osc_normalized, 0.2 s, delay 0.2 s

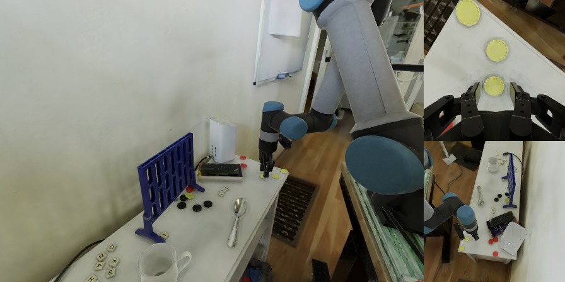R 375 -250 31, 0 1 -100, -42 91 1, 43. Camera 323 548 525, 32 -85 -42, -93 -36 1

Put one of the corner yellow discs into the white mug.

[0.000, 0.000, -0.010, 0.000, 0.000, 0.000, -0.01]
